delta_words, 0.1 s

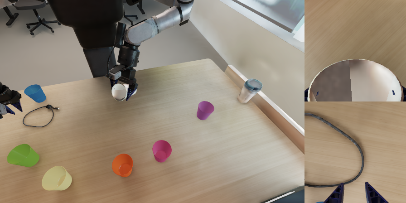R -632 568 396, 0 100 0, -86 0 -50, 29. L -146 524 470, -28 83 -49, -88 -2 48, 80. Camera 645, 2 77 64, 100 -2 0

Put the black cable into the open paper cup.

R right 0 close 1 L left 28 down 1 away 5 tipnear 4 cw 1 tipleft 4 close 3
